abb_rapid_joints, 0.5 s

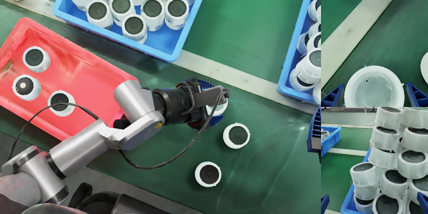R joints 11 -16 -24 -120 112 -48 48, 431 -311 237, 92 28 -29, 28 -96 -5, 102. L joints -18 9 -29 -87 -149 -48 -60, 400 -60 34, 41 -59 -69, -82 -58 0, 73. Camera 183 12 1047, 15 6 -99, 36 -93 0
T_ROB_R: MoveAbsJ [11.0,-16.3,-24.3,-120.4,112.0,-47.6,47.9], vmax, fine, tool0;
T_ROB_R: g_MoveTo 102.2;
T_ROB_L: MoveAbsJ [-17.7,9.5,-28.7,-87.1,-149.3,-48.4,-60.5], vmax, fine, tool0;
T_ROB_L: g_MoveTo 73.4;

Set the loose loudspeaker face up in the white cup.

T_ROB_L: MoveAbsJ [-14.3,13.1,-28.3,-95.5,-148.5,-52.1,-61.4], vmax, fine, tool0;
T_ROB_L: g_MoveTo 73.9;
